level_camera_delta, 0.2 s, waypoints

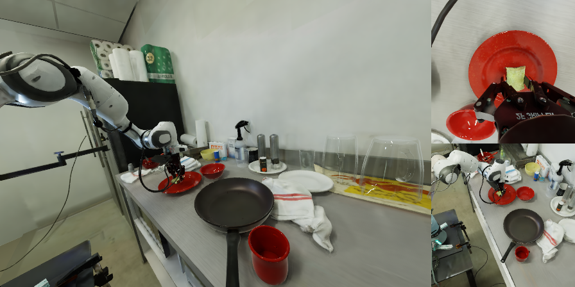R -274 353 752, 0 100 1, -84 -1 54, 47. Camera 394, -3 22 98, 99 13 0

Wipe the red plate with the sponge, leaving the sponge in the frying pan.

R504517510499499499461
